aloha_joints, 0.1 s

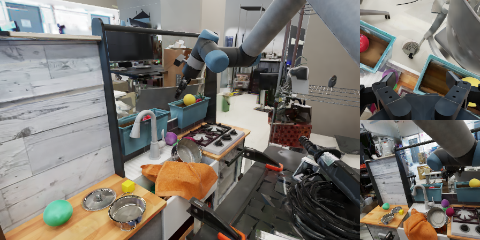R joints -213 -42 81 -154 -71 -57, 795 -257 345, 51 6 -86, 42 -89 18, 82. Camera 181 459 550, 61 -72 -34, -76 -65 0
[-3.716, -0.737, 1.419, -2.683, -1.237, -0.992, 0.96]

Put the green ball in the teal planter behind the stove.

[-3.600, -0.839, 1.608, -2.772, -1.244, -0.885, 0.96]
